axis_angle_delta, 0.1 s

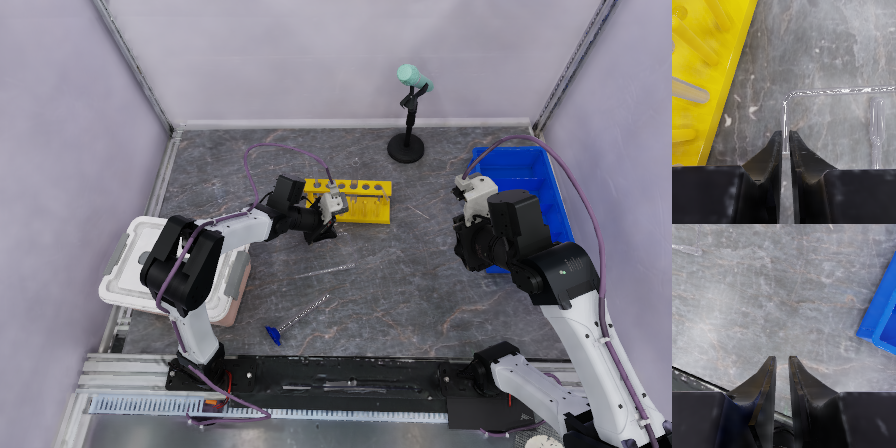R 200 -216 265, 64 30 -71, 42 -91 0, 11. L 346 37 51, 20 -77 -60, -96 -26 1, 4. Camera -154 -13 967, 50 4 -87, 3 -100 -4

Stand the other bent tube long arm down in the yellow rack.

right position: 0.0 0.0 0.0; gripper: 1.1
left position: 0.6 0.8 5.6; rotation: 0.11 -0.99 0.10 9.0; gripper: 0.0
